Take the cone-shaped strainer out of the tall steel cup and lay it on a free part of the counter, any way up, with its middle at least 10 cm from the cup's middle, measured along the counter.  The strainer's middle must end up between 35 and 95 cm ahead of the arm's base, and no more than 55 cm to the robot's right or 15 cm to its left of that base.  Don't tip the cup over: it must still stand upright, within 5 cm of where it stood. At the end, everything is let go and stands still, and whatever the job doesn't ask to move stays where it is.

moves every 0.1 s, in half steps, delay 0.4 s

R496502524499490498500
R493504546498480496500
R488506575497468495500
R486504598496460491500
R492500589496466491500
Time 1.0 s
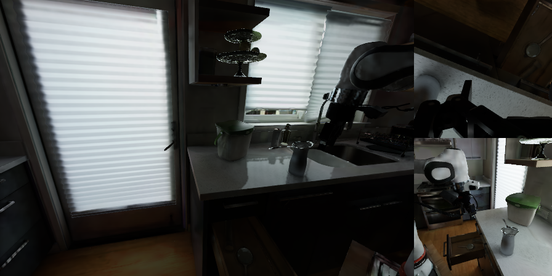C517 R614550391493599509419499441089e656487270

R491500596495464489500
R492500602495462489500
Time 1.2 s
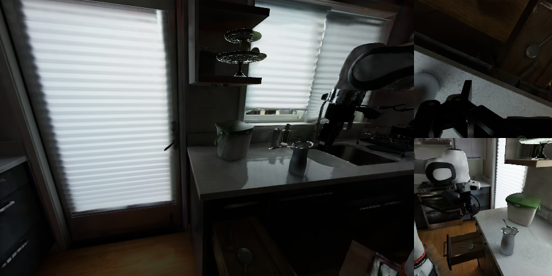C517 R613551392493599509422500437089e655486272

R494496588498468492500
R495496594497466490500
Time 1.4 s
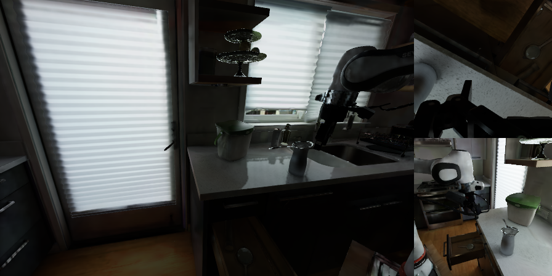C517 R612552397493599507428500431089e654483278

R493498599497462490500
R493496586498468492500
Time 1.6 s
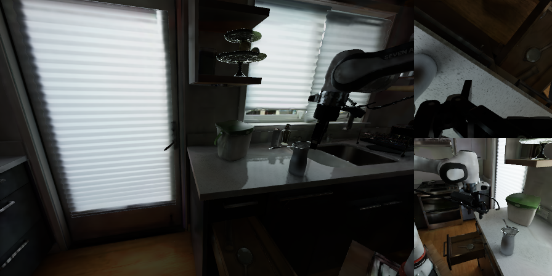C517 R611553403494600505434500425089e652480284

R492498593498466492500
R490498601497462490500
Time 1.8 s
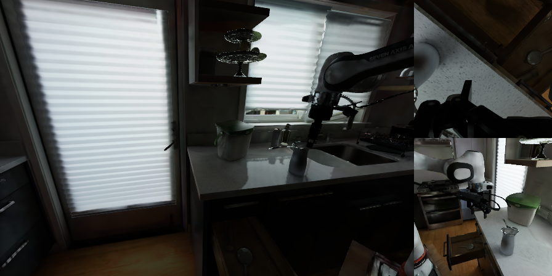C517 R610553408495600504440501420089e650477291

R489496586496468493500
R486496594496466493500
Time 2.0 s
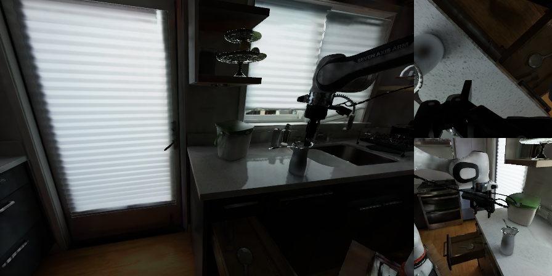C517 R610554413497600503447501415089e648476296

R483498597495462494500
R484496581496468496500
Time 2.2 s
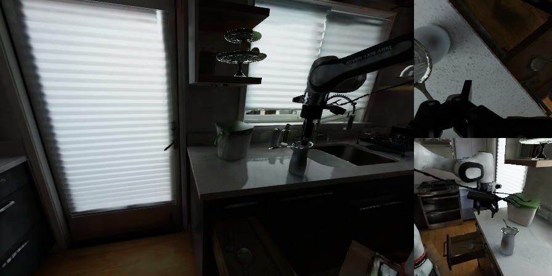C517 R610554419499600503454502411089e645474302

R485496583496470496500
R486496576496470496500
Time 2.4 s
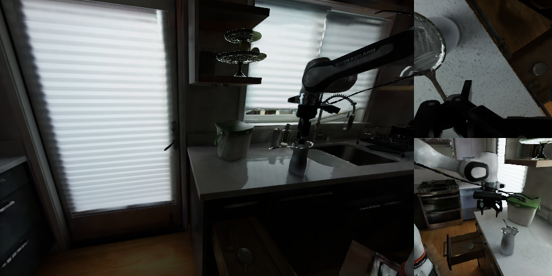C517 R609554424501600502461503408089e641474308

R487494573496472496500
R489492559495478498500
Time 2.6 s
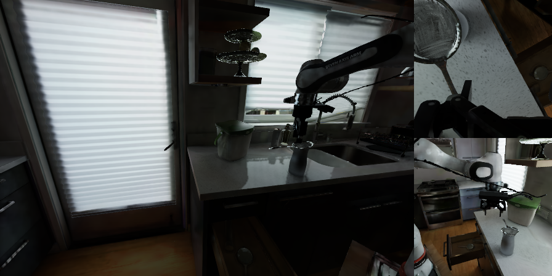C517 R608555430503600502469503405089e637473313

R490492552495480498500
R490490543495482498500
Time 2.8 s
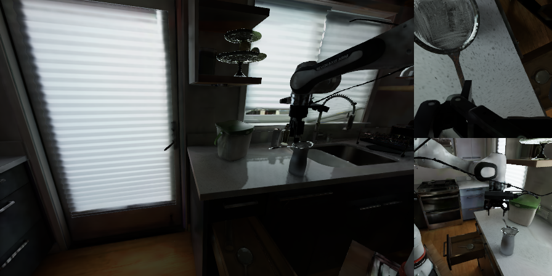C517 R608556435504600502476503403089e634473318

R492490538495484498500
R492490533495486498500
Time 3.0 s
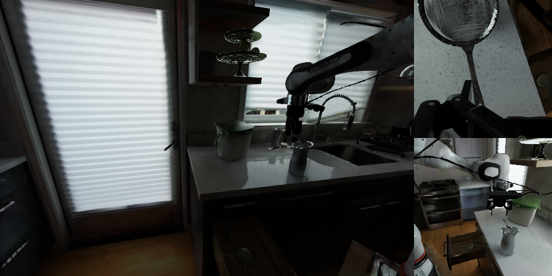C517 R607556440505600502482503402089e630474322

R492490529495486498500
R494490528495488498500
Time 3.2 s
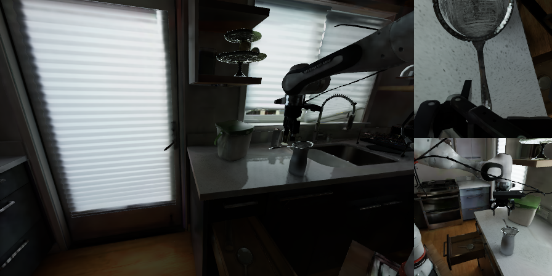C517 R607556443506600502486503401089e628475325

R494490528496488500500
R494490525496490500500
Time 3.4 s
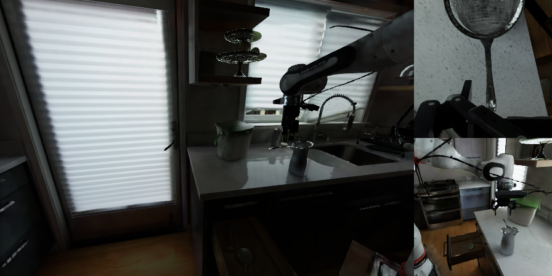C517 R606556445506600502490502401089e626475327

R495490518496492500500
R497490513496494502500
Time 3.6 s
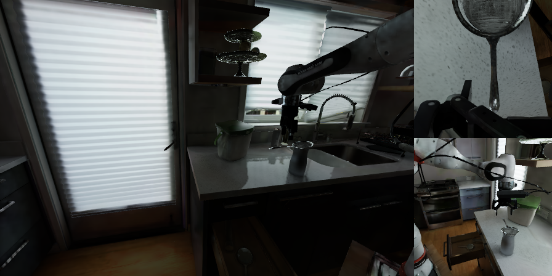C517 R606557447507600502492502400089e624476329

R497490508496496502500
R498488505
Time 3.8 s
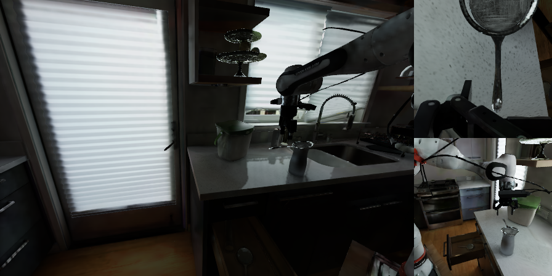C517 R605557449508600502495502400089e623476330

R498488505
R498490505
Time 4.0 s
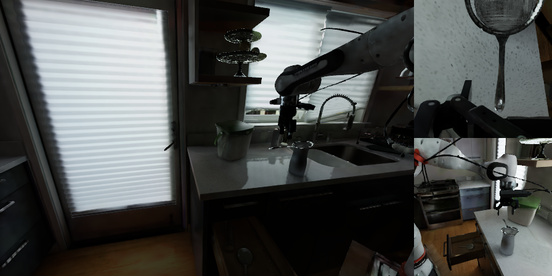C517 R605557450508600502496502400089e622476331

R498494505
hold
